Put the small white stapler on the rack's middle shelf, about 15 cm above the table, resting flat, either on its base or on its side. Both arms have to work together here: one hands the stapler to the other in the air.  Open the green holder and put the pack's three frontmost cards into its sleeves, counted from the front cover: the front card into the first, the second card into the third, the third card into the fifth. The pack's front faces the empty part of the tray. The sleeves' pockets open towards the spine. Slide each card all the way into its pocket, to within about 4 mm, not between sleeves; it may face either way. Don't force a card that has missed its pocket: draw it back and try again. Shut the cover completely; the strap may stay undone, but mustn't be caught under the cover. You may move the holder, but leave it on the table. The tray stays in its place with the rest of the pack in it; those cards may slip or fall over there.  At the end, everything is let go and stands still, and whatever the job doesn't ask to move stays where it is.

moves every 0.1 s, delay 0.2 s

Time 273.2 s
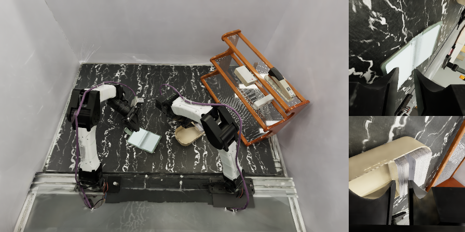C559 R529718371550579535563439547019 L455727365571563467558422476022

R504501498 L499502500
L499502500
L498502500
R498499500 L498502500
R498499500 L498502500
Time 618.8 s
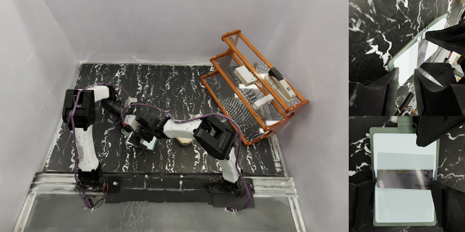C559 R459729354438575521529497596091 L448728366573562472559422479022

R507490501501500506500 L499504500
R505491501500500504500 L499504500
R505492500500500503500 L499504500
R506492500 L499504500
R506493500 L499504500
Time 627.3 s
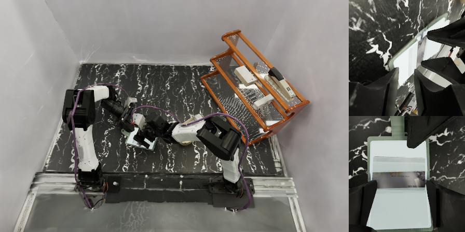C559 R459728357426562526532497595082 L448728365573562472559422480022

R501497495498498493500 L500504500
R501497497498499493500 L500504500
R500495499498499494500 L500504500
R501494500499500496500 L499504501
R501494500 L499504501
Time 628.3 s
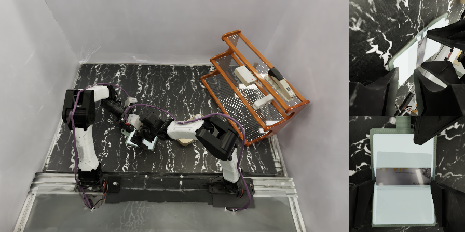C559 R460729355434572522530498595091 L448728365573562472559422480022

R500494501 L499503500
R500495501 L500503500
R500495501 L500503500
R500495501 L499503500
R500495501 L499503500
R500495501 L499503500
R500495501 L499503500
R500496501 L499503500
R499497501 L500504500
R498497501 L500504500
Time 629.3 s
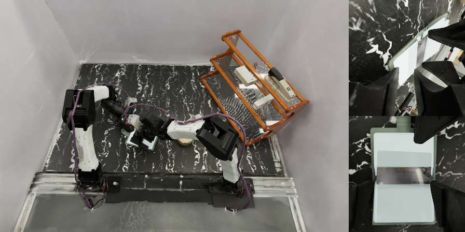C559 R460728354435572522530498595091 L448728365573562472559422480022

R498498501 L499504500
R498498501 L499503500
R498498501 L499503500
R498498501 L499503500
R498498501 L500503500
R498498501 L500503500
R498498501 L499504500
R498498501 L499503500
R498498502499500502500 L500503500
R498498503 L499503500
R497498504 L499503500
R496498504498499502500 L499503500
R496499504498499502500 L499503500
R496500504 L499503500
R495501504 L499504500
R495502504 L499503500
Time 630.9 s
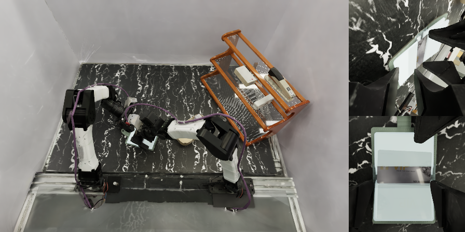C559 R460728354434572521529499596091 L448728365573562472559422480022

R495502504 L500504500
R495502504 L500503500
R495502504 L499503500
R495502504 L499503500
R495502504 L500503500
R495502503 L499503500
R496503501 L499503500
R497502500 L500503500
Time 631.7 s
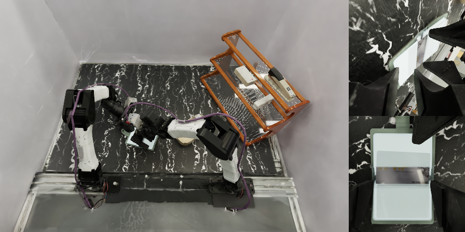C559 R460728355434572521529500596091 L448728365573562472559422480022

R498500500 L500503500
R498499500 L499503500
L499503500
L499503500
L500503500
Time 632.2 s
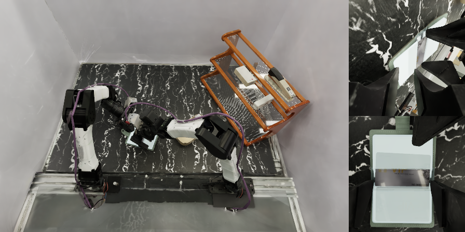C559 R459728355433572520529500596091 L448728365573562472559422480022

L500504500
L499504500
L499503500
R500501500 L499503500
R500502500 L500503500
R500502500 L500503500
R500502500 L499503500
L499503500
L499503500
L499504500
L500503500
L499503500
L499503500
L499503500
L499503500
L499503500
L500503500
L499504500
L499504500
R501501499500501500490 L499503500
R501501499500501500490 L499503500
R501500500500501500492 L500503500
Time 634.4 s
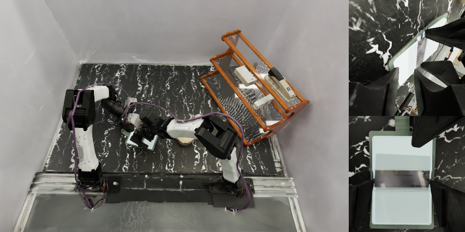C559 R459729355433572520529500596089 L448728365573562472559422480022

L500503500
L500503500
L499503500
R501501500500501500506 L499503500
L499503500
L500503500
L500503500
L499503500
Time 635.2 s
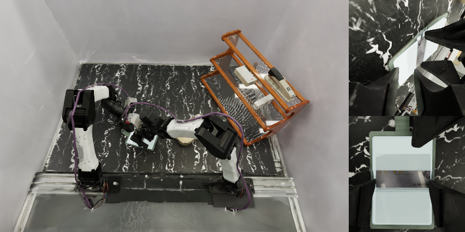C559 R459729355433571520530500596085 L448728365573562472559422480022

L499503500
L500503500
L500503500
L499503500
L499503500
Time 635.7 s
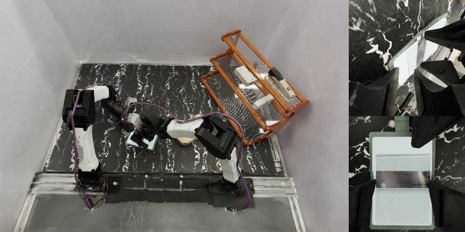C559 R459729355433571521530501595085 L448728365573562472559422480022

L499503500
L499503500
L500503500
R500500500 L499503500
R499500500 L500503500
R498500500 L499503500
R497500500 L499503500
R496500501 L499503500
R495500502 L499503500
R494500502 L499503500
R493500502 L499503500
R492500502 L500503500
R492500503 L500503500
R491500503 L500503500
R491500503 L499503500
R490500503 L499503499
R490500503 L499503500
R490500503 L500503500
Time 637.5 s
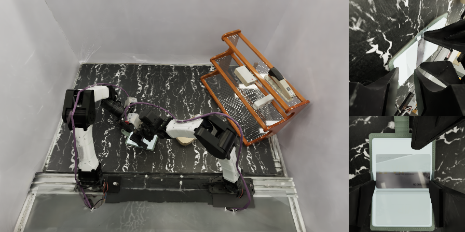C559 R458729356433571521530501595085 L448728365573562472559422480022

R492499502 L500503500
R492499502 L500503500
R493499502 L499503500
R493499502 L500503500
R494499502 L500503500
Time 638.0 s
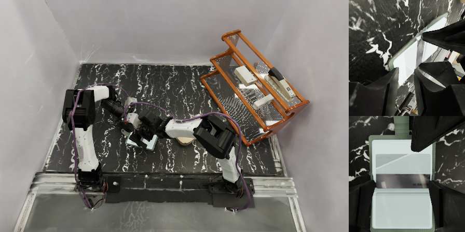C559 R457729356433572520530501595085 L448728365573562471559422480022

R496498501 L500503500
R497498501 L500503500
R498498501 L500503500
R499498501 L500503500
R499498500 L500503500
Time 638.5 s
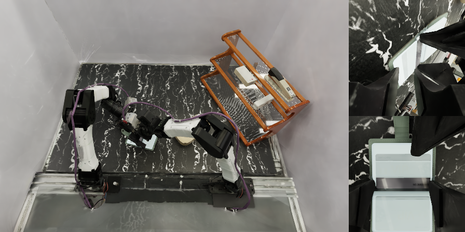C559 R456729356433572520530501595085 L448728365573562471559422480022

R499498500 L500503500
R499498500 L500503500
R500498500 L500503500
L500503500
R499498500 L500503500
L500503500
L500503500
R499498501 L500503500
R498498501 L500503500
R497498501 L500503500
R497498501 L500503500
R496498501 L500503500
R496498502 L500503500
R496498502 L500503500
R496498502 L500503500
R496498501 L500503500
R497498501 L500503500
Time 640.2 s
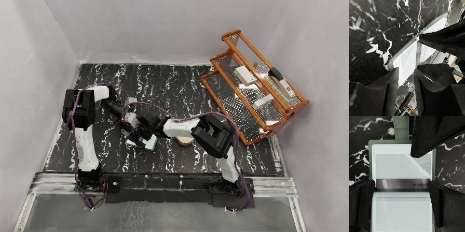C559 R456729356434572520530501595085 L448728365573562471559422480022

R497498502 L500503500
R498498501 L500503500
R498498501 L500503500
R499498501 L500503500
R499498501 L500503500
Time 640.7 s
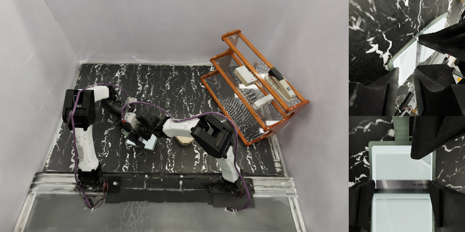C559 R455729357434572520530501595085 L448728365573562471559422480022

R499498501 L500503500
R499498501 L500503500
R499498501 L500503500
R499498501 L500503500
R499498501 L500503500
R499498501 L500503500
R499498501 L500503500
R499499501500500500514 L500503500
R500499501500500500507 L500503500
R501499500500500501506 L500503500
R507505497 L500503500
R513509495498500497500 L500503500
R517511493498500496500 L500503500
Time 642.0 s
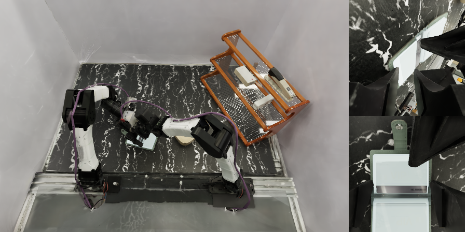C559 R452726358431569522530499595091 L448728365573562471559422480022

R520512492498500496500 L500503500
R522513490497500496500 L500503500
R522509491498500497500 L500503500
R520504492 L500503500
R518502493498499498500 L500503500
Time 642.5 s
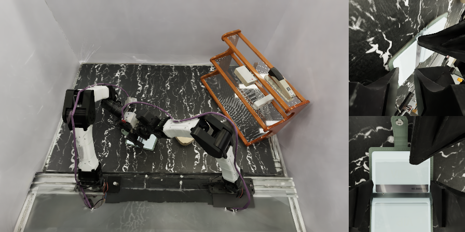C559 R454729357431569522530499595091 L448728365573562471559422480022

R516503494498499497500 L500503500
R515504495498500497500 L500503500
R515505494497500497500 L500503500
R515505494497500497500 L500503500
R515505494497500497500 L500503500
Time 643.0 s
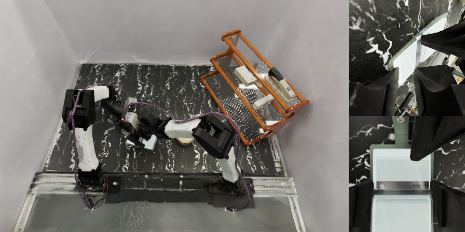C559 R455728357430568523530499595091 L448728365573562471559422480022

R514505495498499497500 L500503500
R509504496498499497500 L500503500
R506504496498499497500 L500503500
R504505496498499497500 L500503500
R503504497 L500503500
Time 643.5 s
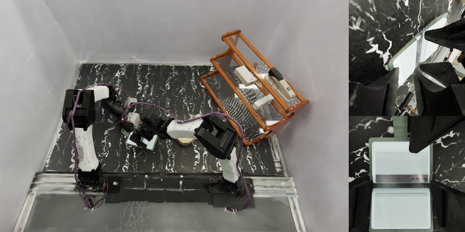C559 R458728356431569522530500595091 L448728365573562471559422480022

R502502498 L500503500
L500503500
L500503500
L500503500
L500503500
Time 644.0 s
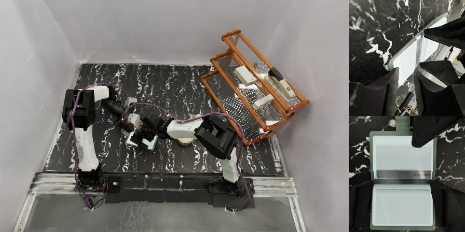C559 R459729355432571520529501596091 L448728365573562471559422480022

L500503500
L500503500
L500503500
L500503500
L500503500
L500503500
R499499501501500501479 L500503500
R499500501501500501479 L500503500
R499500501501500502484 L500503500
R499500502 L500503500
R499500502 L500503500
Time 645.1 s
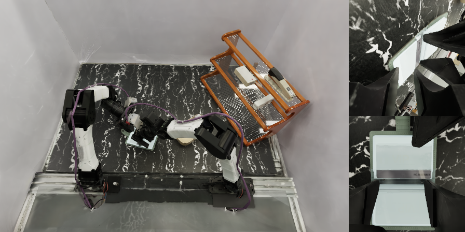C559 R459729355432571520529501596070 L448728365573562471559422480022

R499501502 L500503500
R499501502500500502500 L500503500
R498501502 L500503500
R498502501 L500503500
R497503501 L500503500
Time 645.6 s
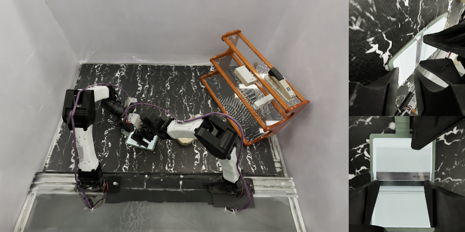C559 R458728356431569521529500596070 L448728365573562471559422480022

R497503501 L500503500
R496503501500501501500 L500503500
R495503501 L500503500
R495503501 L500503500
R495504501 L500503500
R495505501 L500503500
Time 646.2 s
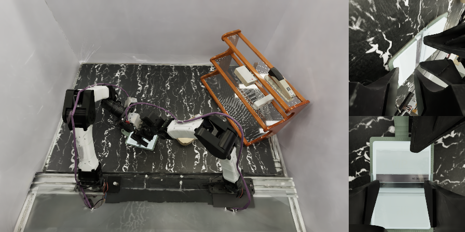C559 R457728356430568522529500596070 L448728365573562471559422480022

R494505501 L500503500
R494505502 L500503500
R494505502 L500503500
R494505502 L500503500
R494505502 L500503500
R494505502 L500503500
R495505502 L500503500
R497506501 L500503500
R499505500 L500503500
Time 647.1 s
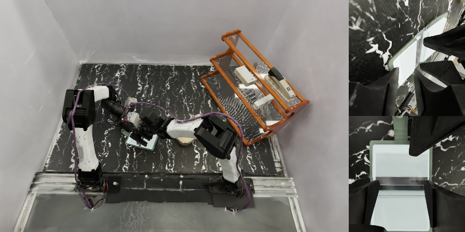C559 R456728357430567522529500596070 L448728365573562471559422480022

R500502499 L500503500
R500502499 L500503500
R500502498 L500503500
R501502498 L500503500
R501502498 L500503500
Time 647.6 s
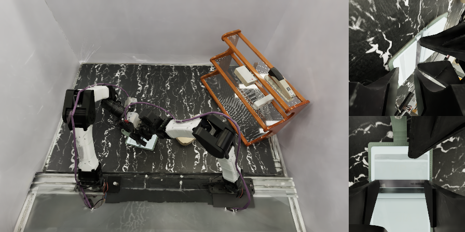C559 R456728357430568522530500595070 L448728365573562471559422480022

R501502499 L500503500
R501502499 L500503500
R501502499 L500503500
R501502499 L500503500
R501501499 L500503500
R502501499500499500521 L500503500
R503501499500499500521 L500503500
R504501499500500500516 L500503500
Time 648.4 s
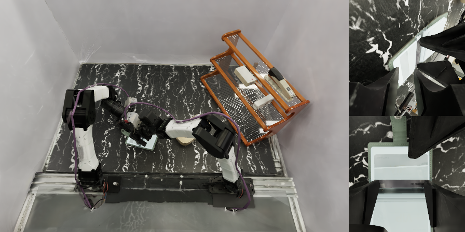C559 R455728357430568522530500595075 L448728365573562471559422480022

R504501499 L500503500
R505501499 L500503500
R505502499 L500503500
R505502499 L500503500
R505502499 L500503500
R505503499 L500503500
R506504499 L500503500
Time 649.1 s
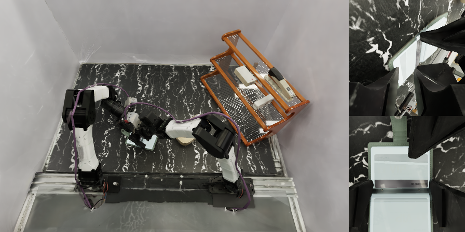C559 R455729357430567523530500595091 L448728365573562471559422480022

R506503499 L500503500
R506503499 L500503500
R506503499 L500503500
R506503499 L500503500
R506503499 L500503500
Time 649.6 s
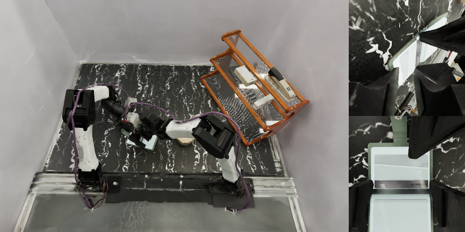C559 R455729357429567523530500595091 L448728365573562471559422480022

R506503498 L500503500
R505502497 L500503500
R505502497 L500503500
R505502497 L500503501
R505502497 L500503501
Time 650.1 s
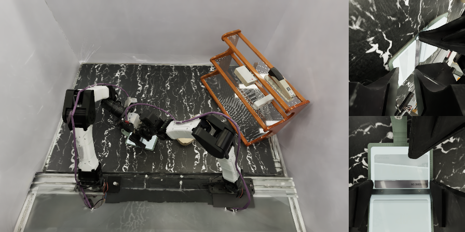C559 R455729357428566523530500595091 L448728365573562471559422480022

R505502497 L500503500
R504502498 L500502501
L500503501
L500503500
L500503500
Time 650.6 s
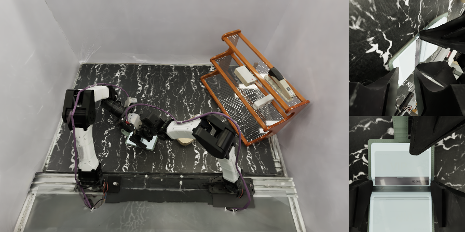C559 R456730357429567522530500595091 L448728365573562471559422480022

L500503501
R499500500499500500490 L500503501
R499500500499500500490 L500503501
R499500500499500500492 L500503501
L500502501
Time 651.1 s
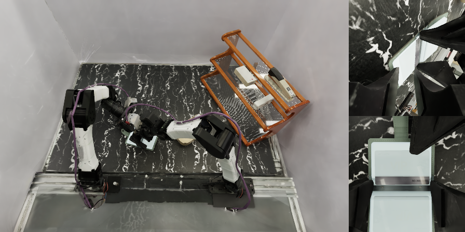C559 R457730356429567521529500596085 L448728365573562471559422480022

L500503501
L500503501
R499500501500500500506 L500503500
L500503500
L500503501
L500503501
L500503500
L500503501
